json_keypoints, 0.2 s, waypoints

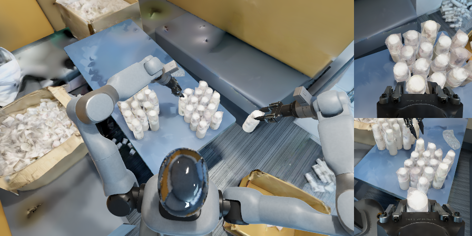R 393 -323 340, 24 55 -80, 91 -41 0, 40. L 572 26 215, 19 -46 -87, -93 -37 -1, 47. Camera -92 12 1170, 47 3 -88, 8 -100 1
{"right": {"points": [363.7, -389.3, 435.9, 365.9, -310.7, 340.5, 420.3, -334.9, 340.4]}, "left": {"points": [549.6, 81.7, 318.7, 541.1, 14.1, 214.5, 603.3, 38.6, 215.0]}}

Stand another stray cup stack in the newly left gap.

{"right": {"points": [363.6, -389.3, 435.9, 372.8, -313.8, 340.5, 413.3, -331.8, 340.4]}, "left": {"points": [550.1, 77.5, 298.4, 541.0, 9.9, 194.2, 602.8, 34.2, 194.2]}}
